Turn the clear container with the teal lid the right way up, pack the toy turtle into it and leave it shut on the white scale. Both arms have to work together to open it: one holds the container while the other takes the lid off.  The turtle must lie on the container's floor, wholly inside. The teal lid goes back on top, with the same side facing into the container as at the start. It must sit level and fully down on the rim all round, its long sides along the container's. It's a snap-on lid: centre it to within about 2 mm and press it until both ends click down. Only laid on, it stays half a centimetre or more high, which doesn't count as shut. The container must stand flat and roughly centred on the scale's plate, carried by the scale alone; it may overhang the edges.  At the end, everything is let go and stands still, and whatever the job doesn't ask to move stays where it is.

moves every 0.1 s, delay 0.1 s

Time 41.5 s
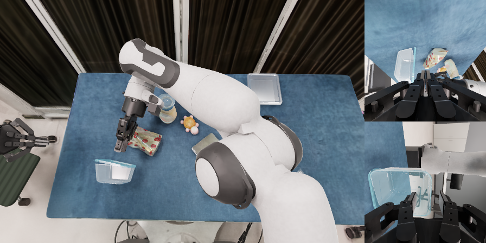C567 R446677302470527408497404473036e529605277 L393665304572569511506478597005e412550224

R500473500508499506465 L516504494500500500519
R499469498516499513474 L521505493501501500510
R496472491526497521483 L529506491502503501500
R494478484533495527493 L534507489502505501500
R494486477538492528500 L539510486503507501500
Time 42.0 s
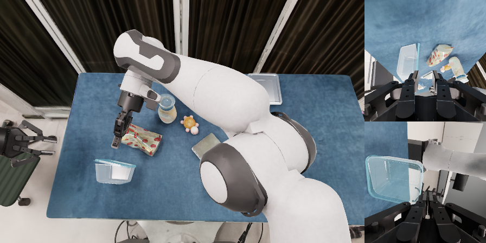C567 R443668303465539415513412455002e531593272 L401667300573568507510480597024e415549223

R496493472540489527500 L542512485504509501500
R499498471542486525500 L540514486504509502500
R500501471543484524499 L538515488504508502500
R501502473544482522499 L531515493504505501500
R500502474544481521499 L525516496504503501500
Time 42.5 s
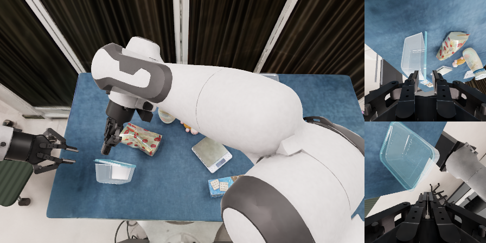C567 R438666295459564435545453424002e535570256 L417672295573568498521480596024e420548222

R499502475544479518499 L517515499504501501500
R497502475544478516499 L512513501504500501500
R497507477541478513499 L507509503503500501500
R496510479538479510499 L503506504503500500500
R498516486527484507499 L501503505503500500500
